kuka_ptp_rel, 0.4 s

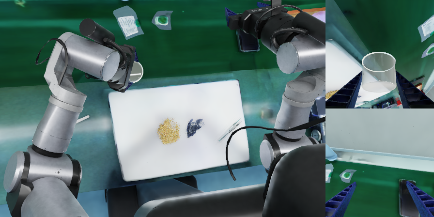R joints -27 -11 -9 -114 -14 81 -93, 534 -231 190, 79 11 -60, 15 -99 2, 103. L joints -32 28 -16 -94 52 87 -8, 400 93 54, 14 -40 -91, 91 -32 28, 66. Camera 167 183 852, 13 -21 -97, -12 -97 19

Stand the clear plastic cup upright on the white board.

L: PTP_REL {A1 3.21, A2 1.27, A3 -0.91, A4 -4.90, A5 -1.11, A6 -2.51, A7 3.23}
L: GRIP(64.6)
